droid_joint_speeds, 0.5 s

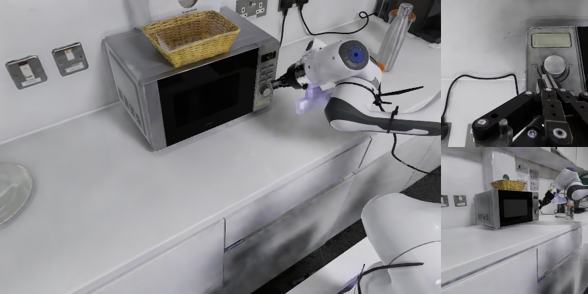R joints -109 71 95 -134 -103 140 43, 603 -178 126, 73 -5 -68, 6 100 -1, 0. Camera -54 444 741, 59 -38 -71, -53 -85 0

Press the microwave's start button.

[0.06, 0.00, -0.01, 0.06, 0.00, -0.01, 0.00, 1.00]
